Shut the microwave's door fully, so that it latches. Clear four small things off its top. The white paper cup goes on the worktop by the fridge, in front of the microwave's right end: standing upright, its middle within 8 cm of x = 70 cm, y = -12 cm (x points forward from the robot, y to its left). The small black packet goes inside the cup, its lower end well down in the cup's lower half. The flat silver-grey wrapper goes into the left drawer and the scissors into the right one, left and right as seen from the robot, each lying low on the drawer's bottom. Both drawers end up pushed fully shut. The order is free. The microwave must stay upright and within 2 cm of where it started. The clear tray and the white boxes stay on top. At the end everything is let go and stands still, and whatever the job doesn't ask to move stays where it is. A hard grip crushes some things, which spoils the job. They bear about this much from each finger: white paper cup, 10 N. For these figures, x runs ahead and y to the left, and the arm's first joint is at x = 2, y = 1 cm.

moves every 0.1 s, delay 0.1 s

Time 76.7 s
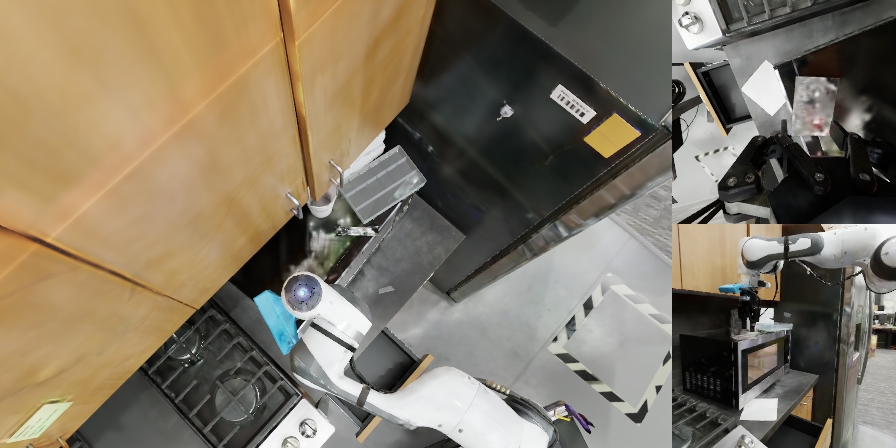C574 R476809288498600505449495586069e574753213

R487515505497501500520
R490512504498501500511
R492510503
R494510503
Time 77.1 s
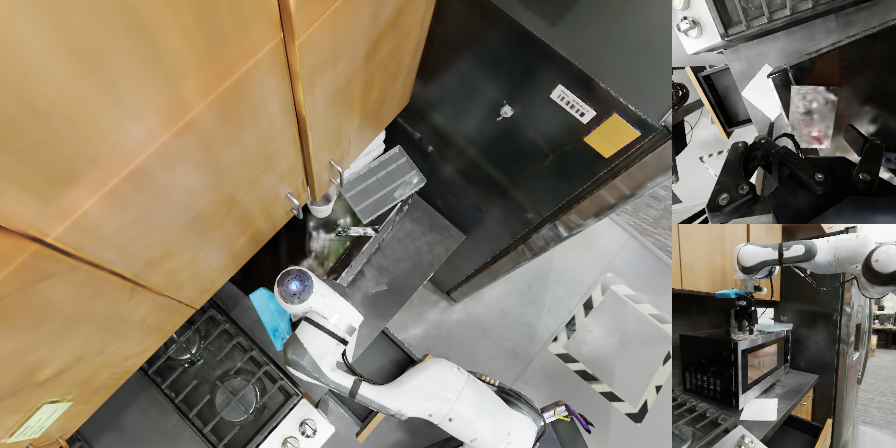C574 R475813288499600503450497586090e571756215

R494510503
R494512503
R494512503
R494510503
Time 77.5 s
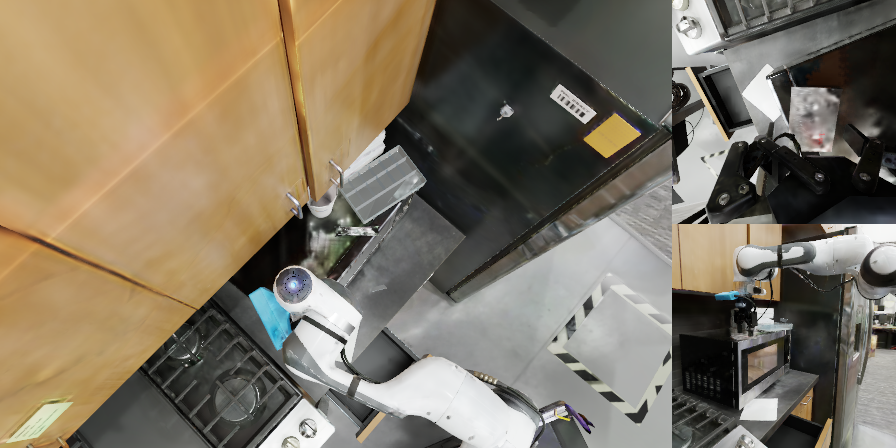C574 R475815288500600502450498587090e571757216

R494507503
R494505503
R494505503
R494505503
